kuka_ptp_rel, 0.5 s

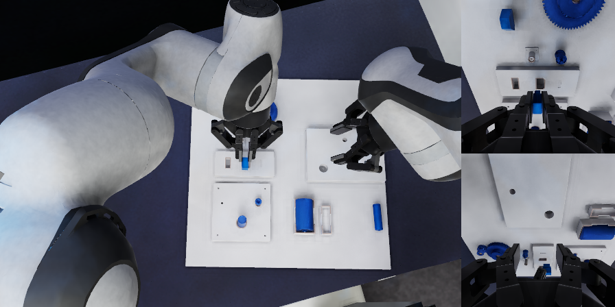R joints -29 -8 20 -160 59 143 4, 373 -245 118, 16 46 -87, -95 32 0, 44. L joints -5 37 -34 -108 15 118 -74, 421 -85 63, -35 12 -93, -29 -96 -1, 11. Camera 166 19 990, 27 -8 -96, -28 -96 0

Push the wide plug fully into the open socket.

R: PTP_REL {A1 0.01, A2 0.06, A3 -0.03, A4 0.02, A5 0.01, A6 0.03, A7 -0.04}
R: GRIP(43.9)
L: PTP_REL {A1 0.29, A2 0.23, A3 -0.26, A4 0.08, A5 0.26, A6 -0.01, A7 -0.10}
L: GRIP(0.3)
